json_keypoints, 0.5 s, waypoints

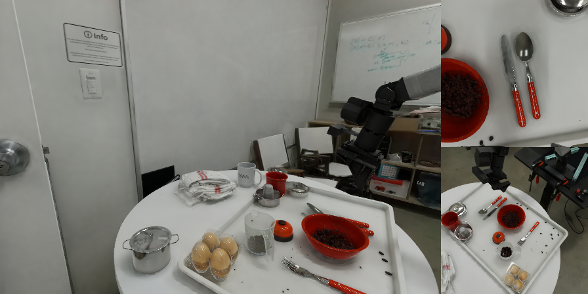R 395 -111 172, 28 -2 -96, -7 -100 0, 74. Camera 347 613 424, 61 -75 -25, -77 -64 1
{"arm": {"points": [361.2, -108.9, 287.5, 398.2, -63.9, 172.6, 391.9, -157.5, 172.2]}}

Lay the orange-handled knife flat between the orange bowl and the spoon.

{"arm": {"points": [364.5, -109.4, 288.3, 402.6, -65.1, 173.4, 395.1, -158.8, 173.3]}}
